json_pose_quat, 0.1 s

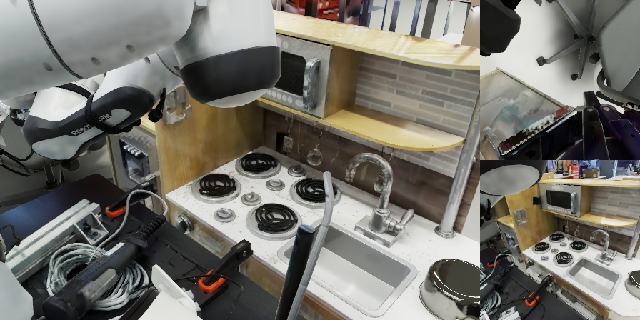R 255 425 224, 20 65 -74, 9 74 67, 0. Camera -10 -490 650, 60 62 -51, 72 -70 0
{"arm": {"position": [0.255, 0.425, 0.224], "rotation": [0.077, 0.077, 0.928, 0.356], "gripper": 0.000}}

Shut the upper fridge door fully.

{"arm": {"position": [0.258, 0.432, 0.228], "rotation": [0.080, 0.072, 0.927, 0.360]}}
